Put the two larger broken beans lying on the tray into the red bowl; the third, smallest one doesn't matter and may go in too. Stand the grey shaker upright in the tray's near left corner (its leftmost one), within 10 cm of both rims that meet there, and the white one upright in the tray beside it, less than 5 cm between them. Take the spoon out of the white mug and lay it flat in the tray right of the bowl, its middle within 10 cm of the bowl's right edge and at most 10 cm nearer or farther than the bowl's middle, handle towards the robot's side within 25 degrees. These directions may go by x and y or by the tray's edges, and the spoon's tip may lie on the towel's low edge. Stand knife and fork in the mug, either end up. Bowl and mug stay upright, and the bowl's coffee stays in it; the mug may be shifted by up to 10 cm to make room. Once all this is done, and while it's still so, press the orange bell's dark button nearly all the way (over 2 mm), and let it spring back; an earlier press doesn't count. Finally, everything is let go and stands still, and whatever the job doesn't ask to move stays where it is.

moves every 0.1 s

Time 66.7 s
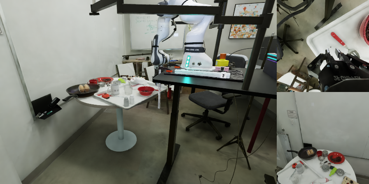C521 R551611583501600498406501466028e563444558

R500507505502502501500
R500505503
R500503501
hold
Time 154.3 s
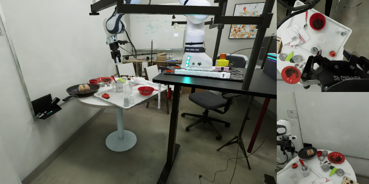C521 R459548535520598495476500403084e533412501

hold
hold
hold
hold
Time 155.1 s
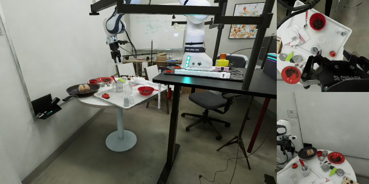C521 R459548535520598495476500403084e533412501

done
